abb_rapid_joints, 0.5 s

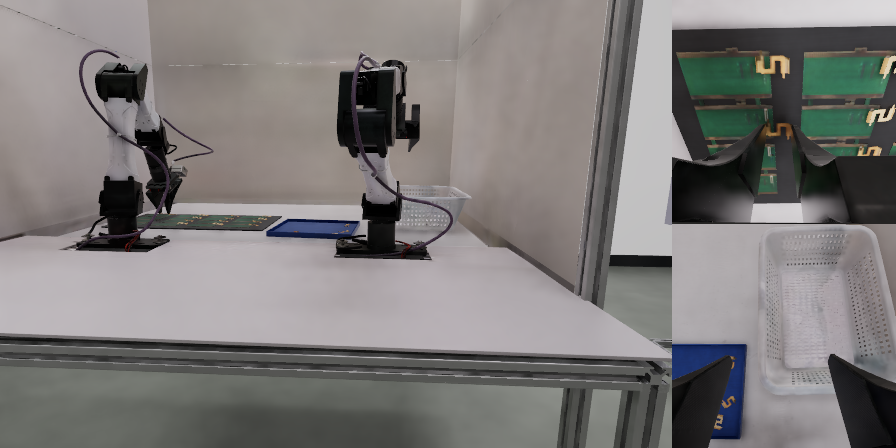R joints -11 34 47 -38 -6 -2, 233 -332 236, 90 -7 -43, -8 -100 0, 94. L joints 14 101 65 -32 7 14, 353 385 36, 38 -2 -92, -2 -100 1, 27. Camera -890 -273 226, 98 8 -18, 8 -100 0
T_ROB_R: MoveAbsJ [-10.6,34.1,47.2,-38.2,-5.5,-2.2], vmax, fine, tool0;
T_ROB_R: g_MoveTo 94.3;
T_ROB_L: MoveAbsJ [14.2,100.9,64.8,-32.0,6.6,14.5], vmax, fine, tool0;
T_ROB_L: g_MoveTo 26.8;

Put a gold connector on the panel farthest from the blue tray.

T_ROB_R: g_MoveTo 94.0;
T_ROB_L: MoveAbsJ [14.5,100.4,65.2,-31.3,6.7,14.2], vmax, fine, tool0;
T_ROB_L: g_MoveTo 20.2;
